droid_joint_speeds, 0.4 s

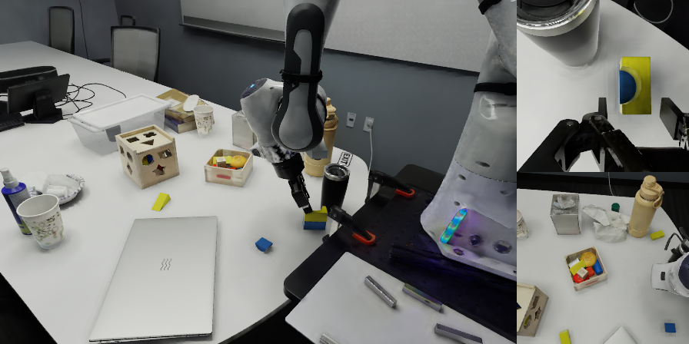R joints 19 37 -12 -141 -19 156 -16, 340 -7 78, -31 -29 -91, -66 75 -1, 55. Camera -13 594 599, 56 -64 -53, -75 -67 1

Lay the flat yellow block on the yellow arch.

[-0.63, -0.57, 0.07, -0.38, 0.19, 0.19, -0.60, 0.38]
